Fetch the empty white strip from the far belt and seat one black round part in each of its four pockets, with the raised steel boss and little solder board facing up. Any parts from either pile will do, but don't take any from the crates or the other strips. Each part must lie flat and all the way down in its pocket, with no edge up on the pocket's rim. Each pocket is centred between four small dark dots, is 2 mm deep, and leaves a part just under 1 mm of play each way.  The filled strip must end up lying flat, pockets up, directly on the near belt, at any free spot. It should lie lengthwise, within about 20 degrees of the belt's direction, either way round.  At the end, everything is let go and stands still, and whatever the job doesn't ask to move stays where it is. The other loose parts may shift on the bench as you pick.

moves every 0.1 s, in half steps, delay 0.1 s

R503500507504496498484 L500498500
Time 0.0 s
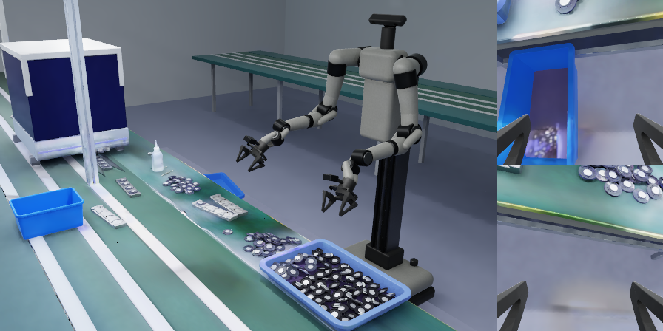C520 R496690763430563466441478578089e598640825 L577695650448568448446520582089e667640724

R502500518507494497483 L499492497
R501498530512486494492 L499484497
R507500536517480490500 L499478497
R508498542521476488500 L501474496
R507494539522472486500 L505476496
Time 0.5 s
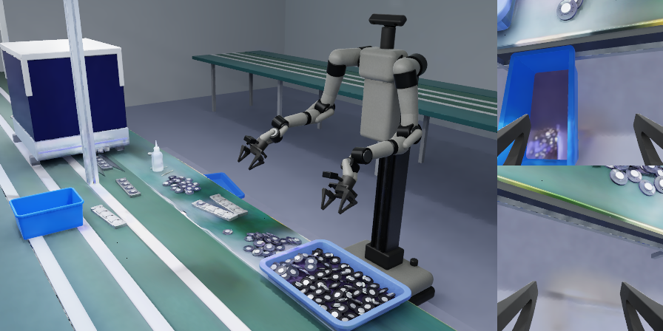C520 R498691770440572464430475566072e595636832 L576692650447567448446520582089e667640724

R499488536522470489500 L505472496e501504506
R497486537522472489500 L503468495e500504507
R501490537524472490500 L503464495
R501490537524472490500 L498458499
R497490539524472490500 L499452497
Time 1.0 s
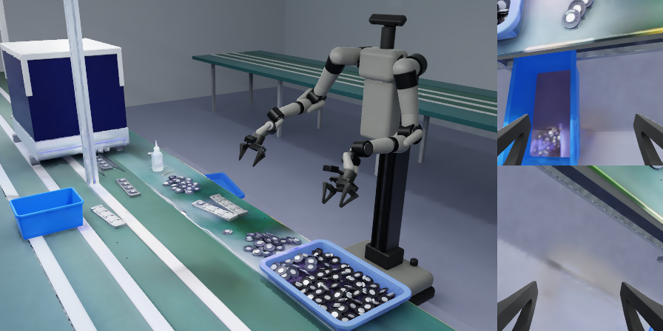C520 R501691777460584465412475540072e586625843 L577684650447568448446521582089e668640725

R494488540524474490500 L503450495
R492488543524474490500 L503448495
R494490540524472490500 L505448493
R492488540524472490500 L502450494
R492488540523474491500 L500450490
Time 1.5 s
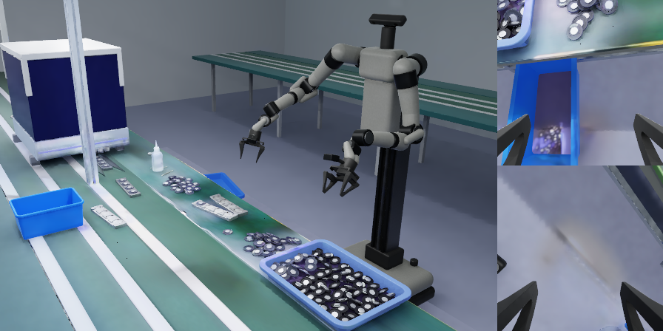C520 R503690784479594474402481510072e578613847 L577674651448568449446520582089e669640724

R492486540523474491500 L500456493
R496490541522472489500 L500460493
R496490541522474489500 L502464494
R493488542520478492500 L502470494
R494488530515484496500 L502478494
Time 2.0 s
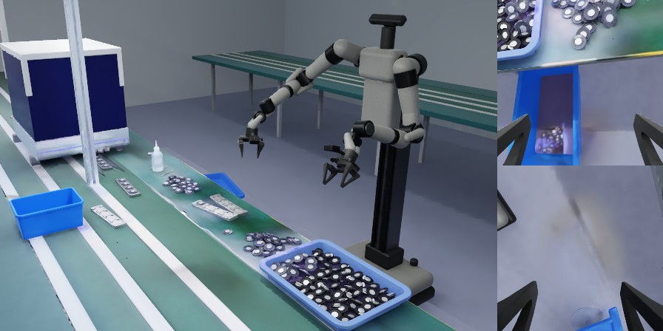C520 R505689792494599488402492483072e573604847 L577666651448568448446520582089e668639722

R495492525512488496500 L502482494
R497494525509490497500 L502484494
R496494527509492497500 L502482494
R496494527509492497500 L501484496
R495494518506494499500 L502486494
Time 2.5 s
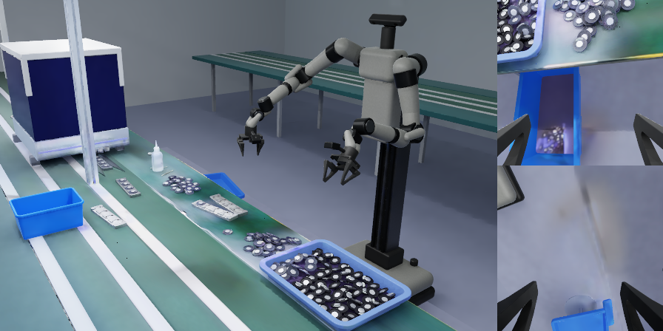C520 R505688796499600495404498473072e572601847 L577664651448568448446520582089e668639721

R495494518506494499500 L502486494
R497496522508494498500 L502486494
R495496518506496499500 L501486496
R494496513 L501488496
R492496512 L501490496
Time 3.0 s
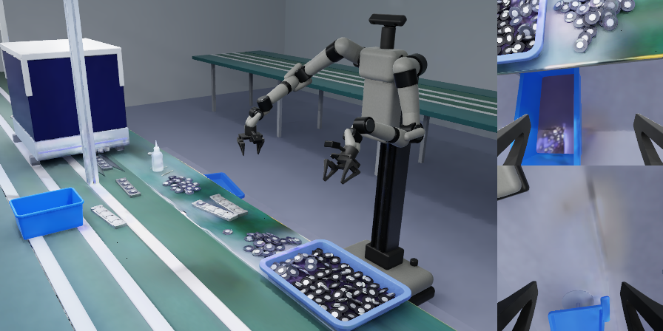C520 R506688798501600498405500468072e572599848 L577664651448568448446520582089e668638721

R493496510 L501492496
R493496510 L502492494
R494496508 L502492494
R493496507 L501496498
R495496504
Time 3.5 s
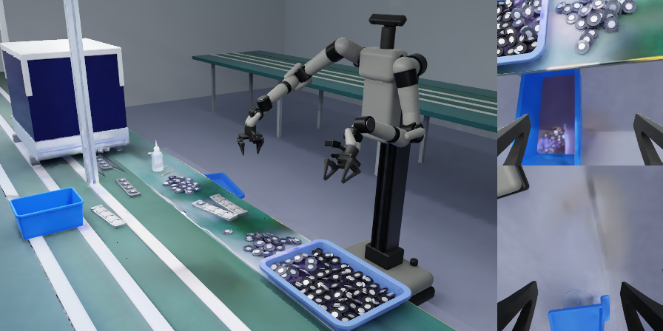C520 R505688799501600499405500469072e571599848 L577662650448568448446520581089e668638721

hold
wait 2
B505498502
B509497504
B514496505
B517495505
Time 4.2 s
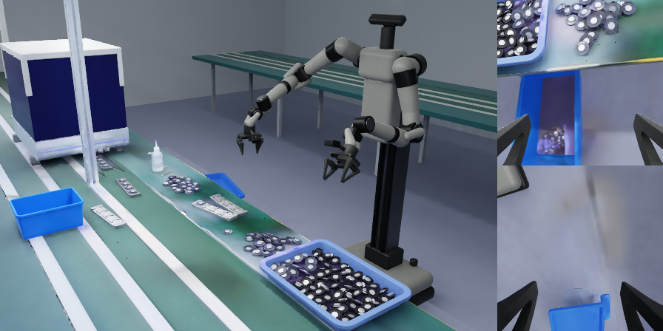C520 R504688799500600499405500468072e570599847 L576662649448567448445520581089e667638720

B518494505
B519494505
B518494506
B518494506
B518494506
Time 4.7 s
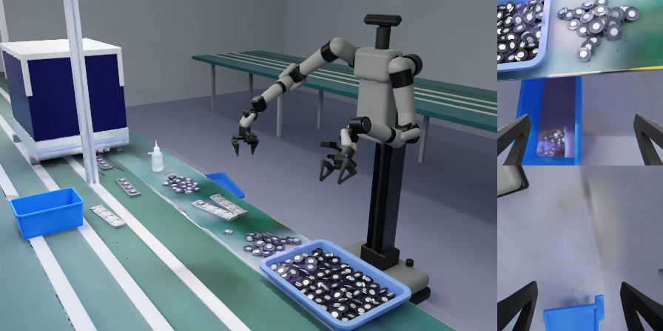C520 R498687795500600499406500467072e563599844 L572662646448567447444520580089e662638718

B518494506
B519494505
B519494505
B519494506
B518494506
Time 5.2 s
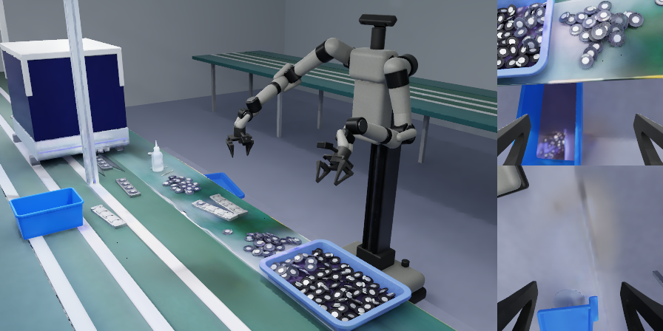C520 R492687790500600499406500466072e557599840 L569662643449567446443520580089e657638717

B518494506
B518494506
B518494505
B518494505
B518494505
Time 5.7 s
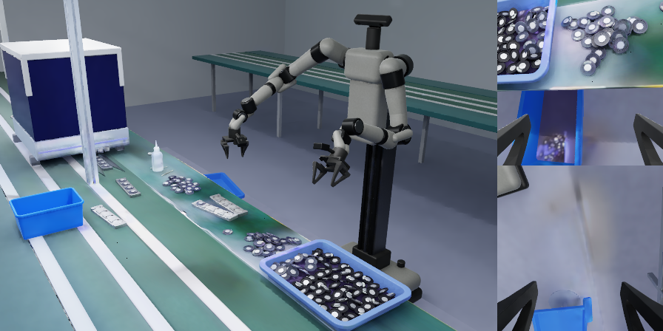C520 R486687786500600499407500464072e550599837 L565662640450567446442520579089e653638715

B518494506
B518494506
B518494506
B519494506
B519493505
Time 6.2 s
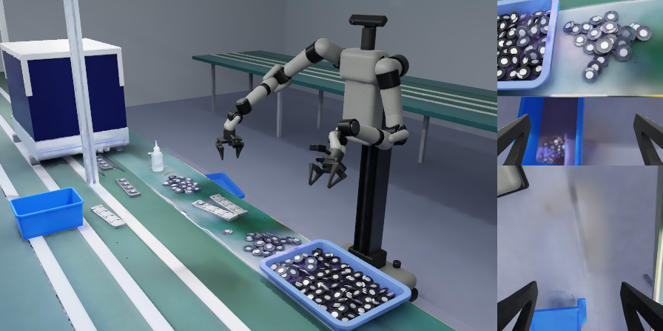C520 R480687781500600499407500463072e544599833 L562662636451567445441520578089e648638713

B519493505
B518493505
B518494506
B518494506
B518494506
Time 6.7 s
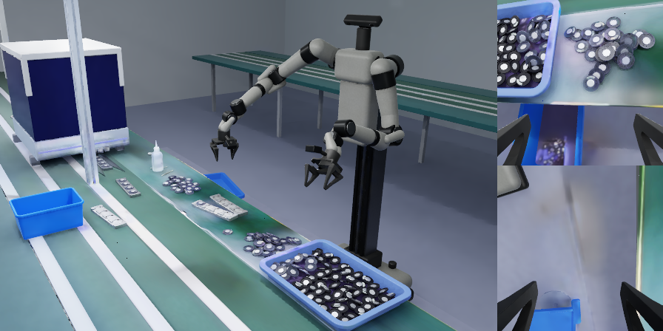C520 R474687777500600499408500461072e537599830 L558662633452567444439520577089e643638711

B518494506
B518494505
B518494505
B518494505
B518494506
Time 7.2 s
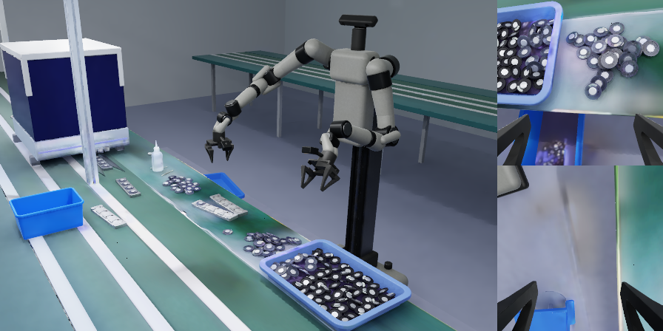C520 R469687772500600499408500460072e530599826 L554662630453567443438520576089e638638709

B518494506
B518494506
B518494505
B519494505
B519494505
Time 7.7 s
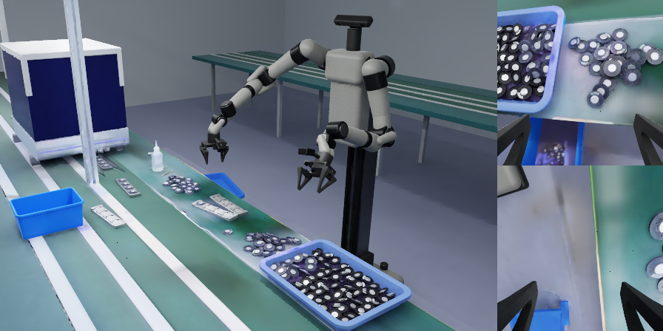C520 R463687767500600499409500459072e524599822 L551662626453567443437520575089e634638706

B519494506
B518494506
B518494506
B518494506
B518494505
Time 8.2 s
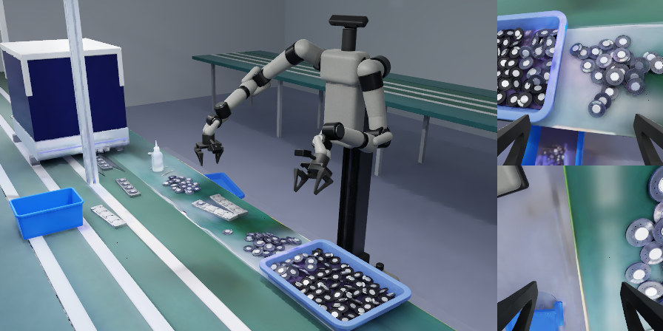C520 R458687762500600499410500457072e518599818 L548662623454567442436520574089e629638704

B518494505
B518493506
B518493506
B518493506
B518494505
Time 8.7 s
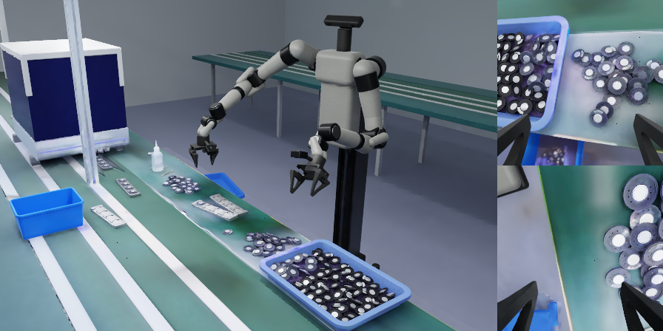C520 R452687757500600499410500456072e511599814 L544662619455567441435520573089e625638702

B518494505
B518494505
B518494506
B519494506
B519494506
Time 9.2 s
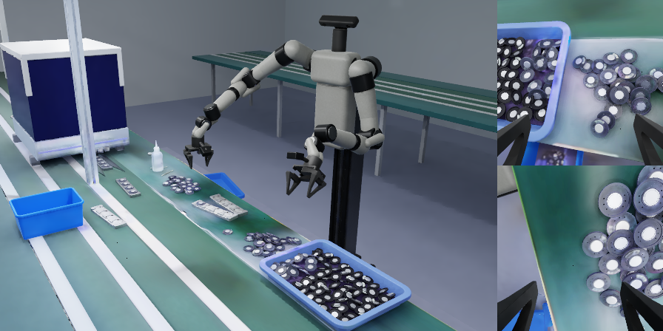C520 R447687752500600499411500454072e505599810 L541662616456567441434520572089e620638699

B519494506
B518494505
B518494505
B518494505
B518494506
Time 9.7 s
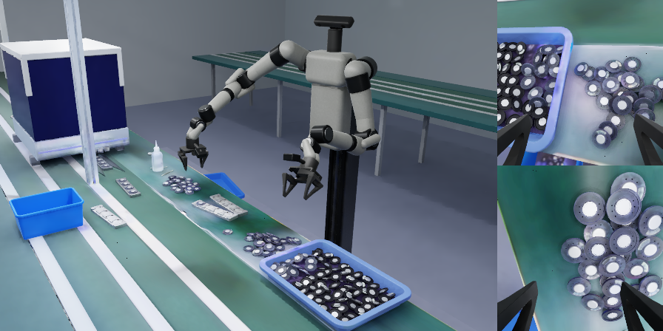C520 R442687747501600499412500453072e499599806 L538662612457567440433520571089e616638697

B518494506
B518494506
B518494506
B518493505
B518493505
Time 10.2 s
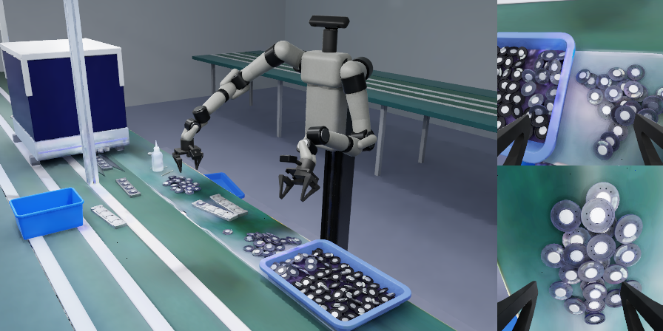C520 R436687742501600499412500452072e493599801 L535662608458567439432520570089e611638694

B518493506
B518494506
B518494506
B518494506
B518494505
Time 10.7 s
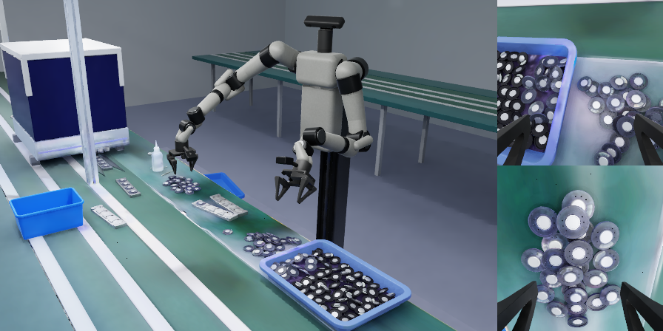C520 R431687737501600499413500450072e487599797 L532662604459568439431520569089e607638692

B518494505
B518494505
B518494506
B518494506
B518494506
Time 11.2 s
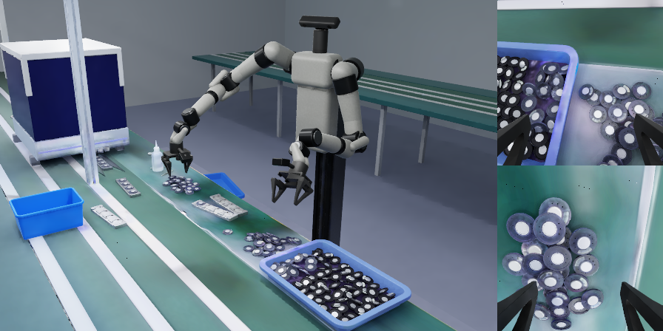C520 R426687731501600499414500449072e481599793 L529662601460567438430520568089e602638689

B518494506
B519493505
B519493505
B519493506
B518494506
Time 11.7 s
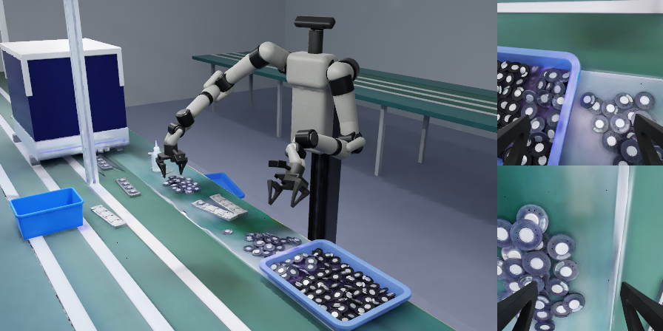C520 R421687726501600499415500448072e475599788 L526662597461568438429520567089e598638686

B518494506
B518494506
B518494505
B518494505
B518494506
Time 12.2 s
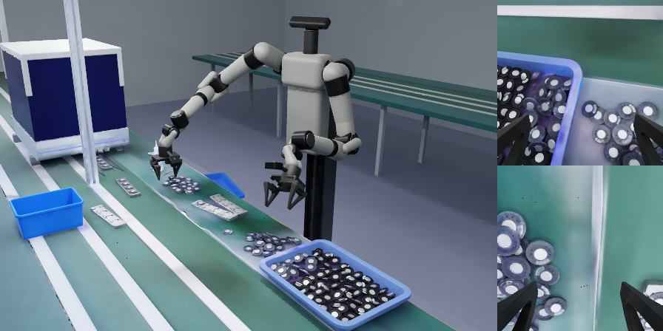C520 R416687720501600499415500447072e469599783 L523662593462568437428520566089e594638683

B518494506
B518493505
B518493505
B518493505
B518494506
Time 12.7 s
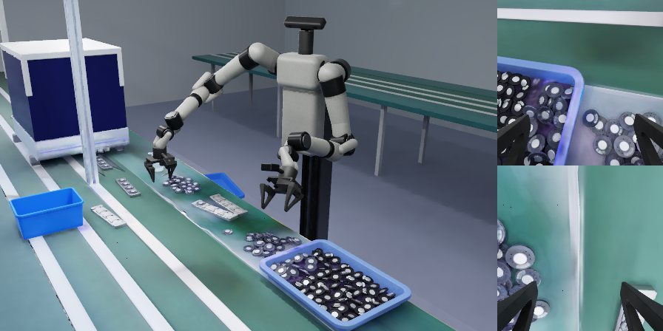C520 R412687715501600499416500445072e464599778 L520662589463567436427520565089e590638680

B518494506
B518494506
B518494506
B518494505
B518494505
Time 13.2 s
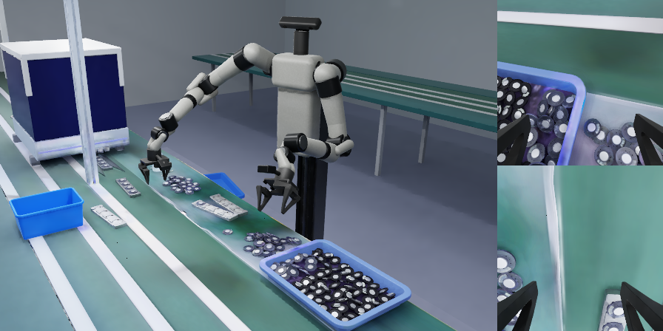C520 R407687709501600499417500444072e458599773 L517662585464568436426520564089e585638678

B518494506
B518494506
B518493506
B518493506
B518493505
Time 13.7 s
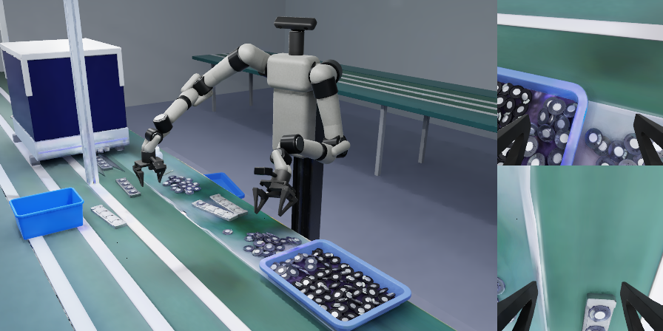C520 R402687703501600499418500443072e452599768 L515662581465568435425520562089e581638675

B518494505
B518494506
B518494505
B518494506
B518494506
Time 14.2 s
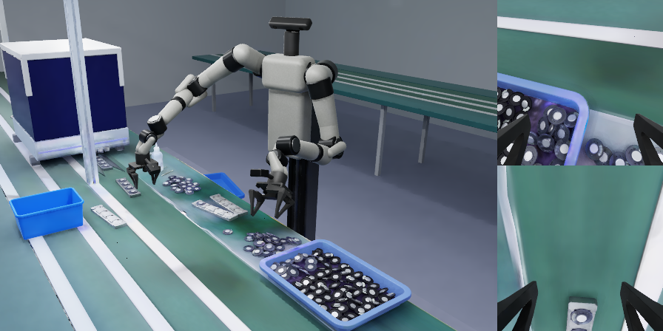C520 R398687698501600499419500442072e447599764 L512662577466568435424520561089e577638672

B518494506
B519494506
B519494505
B519494505
B518494505
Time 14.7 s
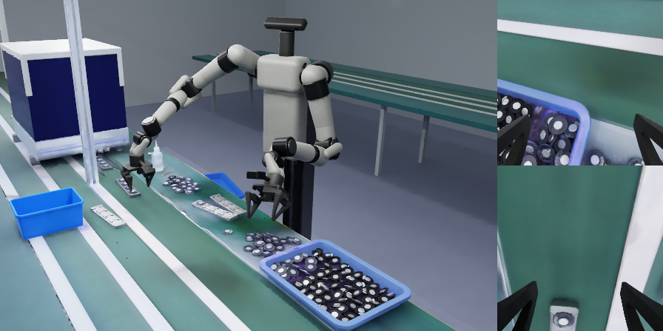C520 R393687692501600499420500440072e441599758 L509662573467568434423520560089e573638668

B518495506
B518495506
B518495506
B518495506
B519495505
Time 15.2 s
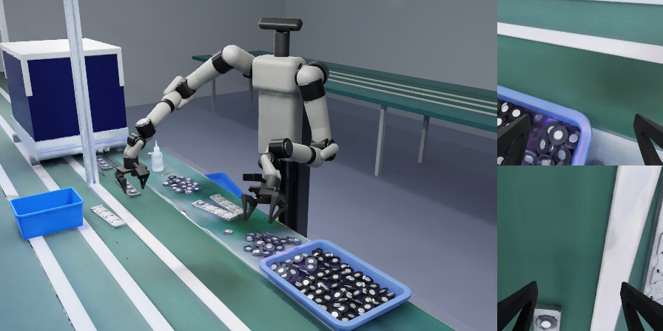C520 R389687686501600499421500439072e436599753 L507662569468568434422520559089e569638665

B519495505
B519495505
B519495506
B518495506
B518495506
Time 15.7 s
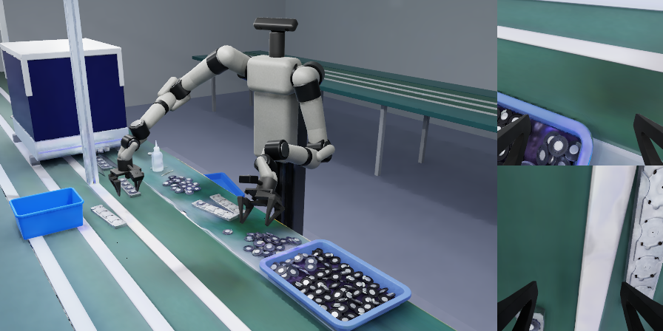C520 R385687680501600499422500438072e431599748 L504662564469568433421520558089e565638662

B518495506
B518495505
B519495505
B519495506
B519495506
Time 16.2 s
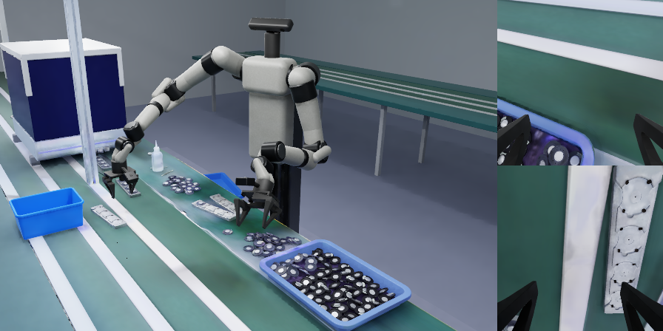C520 R381687674501600499423500437072e426599743 L501662560470568433420520557089e561638659

B519495506
B518495506
B518495505
B518495505
B514496504
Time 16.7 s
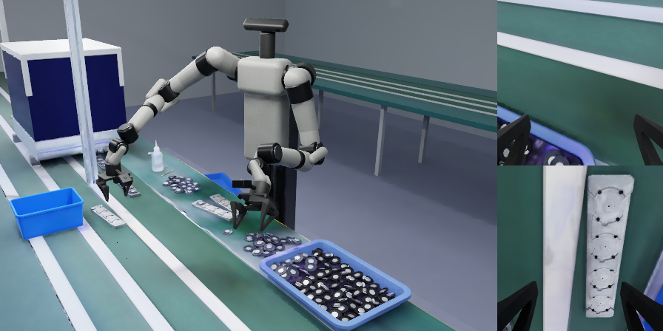C520 R377687668501600499424500436072e421599738 L499662556471568432419520555089e558638656

B509497502
hold
hold
hold
hold
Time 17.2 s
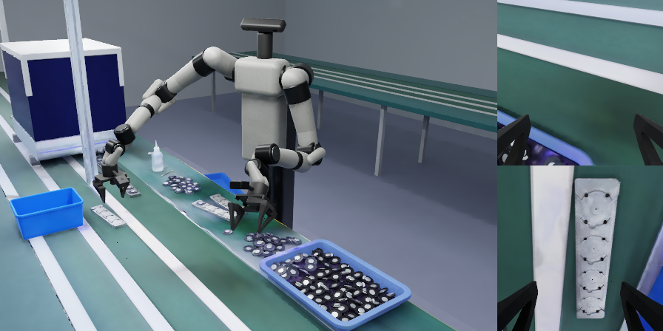C520 R375687666501600499424500435072e419599735 L498662554471568432419520555089e556638654

R496508501
R489514502
R480528506
R474534500
R478544500
R486544497
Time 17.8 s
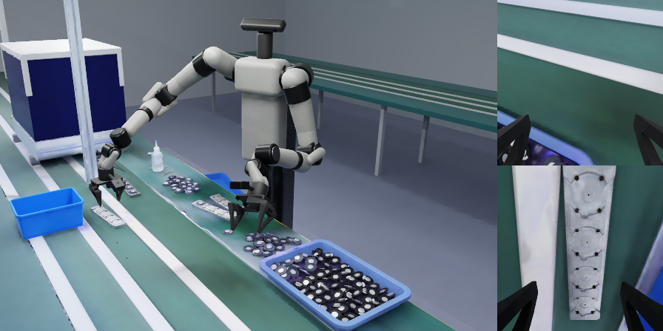C520 R369693668500600501424501435072e420602732 L498662554471568432419520555089e556638654

R492538496
R494524494
R498522497
R498522497
R499522498
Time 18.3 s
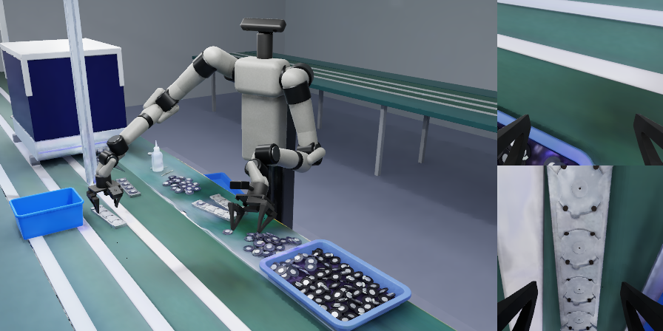C520 R368699667501600500424501435072e422606726 L498662554471568432419520555089e556638654

R501520497
R502520499
R502520499
R502520499
R501516502
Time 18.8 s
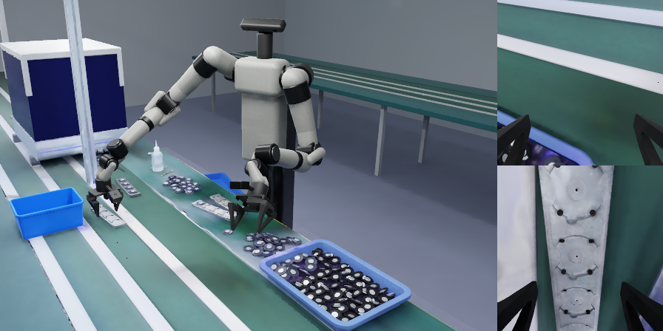C520 R367703667501600500424501435072e423608724 L498662554471568432419520555089e556638654

R503510501
R500506500
R500506500
R501506502
R501506502
R501506502
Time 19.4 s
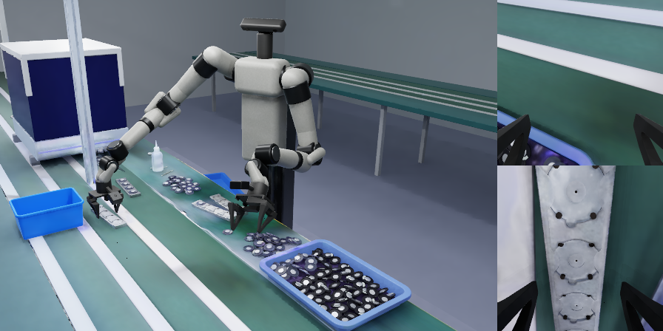C520 R368704667501600500424500435072e423609723 L498662554471568432419520555089e556638654

hold
hold
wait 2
R500500500500500500460
R500500500500500500460
R500500500500500500460
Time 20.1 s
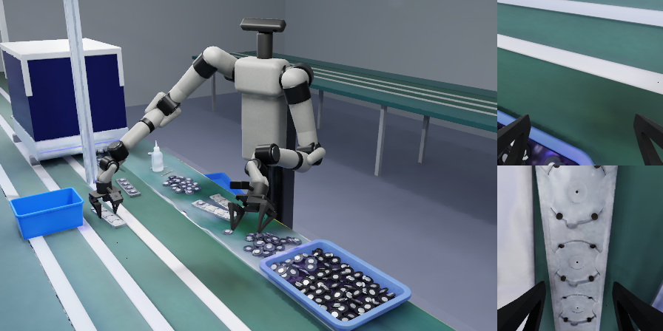C520 R368704667501600500424500435047e423609723 L498662554471568432419520555089e556638654

R500500500500500500460
R500500500500500500460
R498500501500500500460
R500490500
R500480500
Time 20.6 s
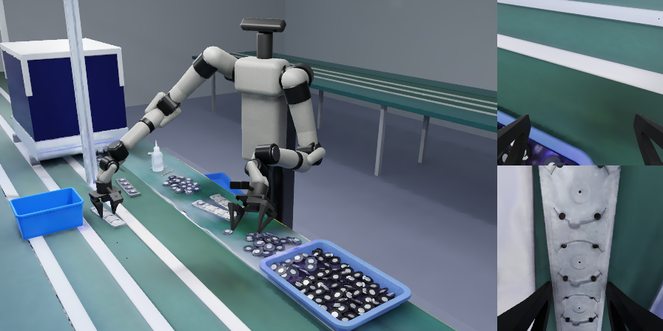C520 R368704667501600500424500435047e423608725 L498662554471568432419520555089e556638654

R507460503500502500490
R512448511
R529454526503504501490
R546474544504506499490
R545488542
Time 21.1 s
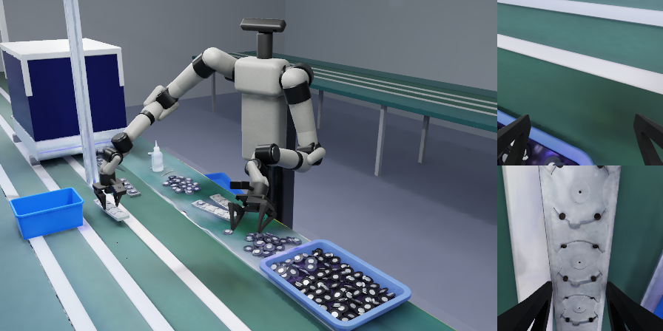C520 R374695669500600499423499437047e420603735 L498662554471568432419520555089e556638654

R551502548503506498490
R554498546500508500490
R557496544500506500490
R554496546503506501490
R555496547503506501490
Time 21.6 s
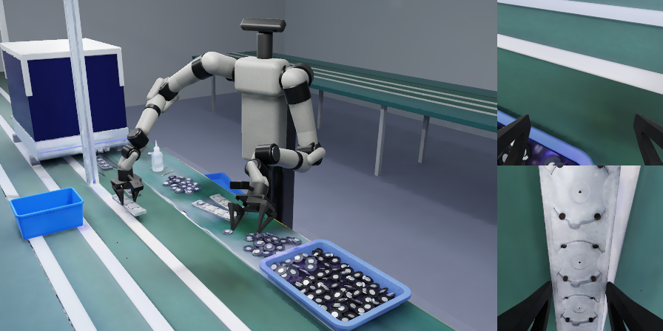C520 R388696680500600499420500440047e420597747 L498662554471568432419520555089e556638654

R559496545502506499490
R559498545502506499490
R559500550503506501490
R557500546
R548510536503504498490
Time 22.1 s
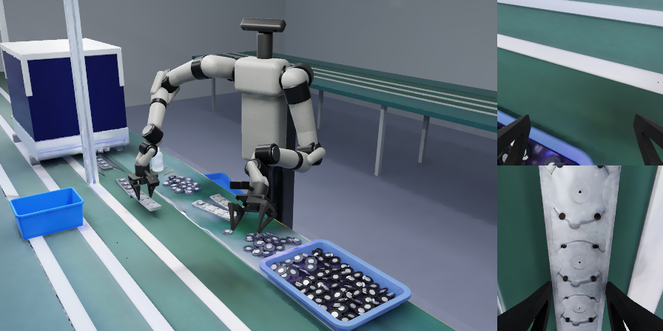C520 R403696689499600499417499444047e420592753 L498662554471568432419520555089e556638654

R532518527
R527520523
R524514515
R517514511
R508514504
